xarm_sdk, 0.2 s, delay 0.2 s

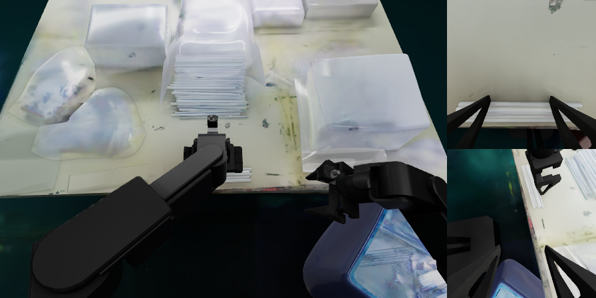R 486 -86 714, 12 63 -77, 98 -19 0, 74. L 595 136 625, 17 0 -99, 1 -100 0, 100. Camera 331 123 1280, 43 -2 -90, -2 -100 2
right.set_servo_cartesian([486.0, -85.8, 713.8, -179.8, -39.6, 79.1])
right.set_gripper_position(631)
left.set_servo_cartesian([594.8, 135.9, 625.3, -180.0, -9.5, 0.4])
left.set_gripper_position(848)

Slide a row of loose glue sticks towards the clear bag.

right.set_servo_cartesian([486.0, -86.0, 713.6, -179.8, -39.5, 79.1])
right.set_gripper_position(634)
left.set_servo_cartesian([588.8, 135.4, 626.8, -180.1, -7.5, 0.4])
left.set_gripper_position(849)
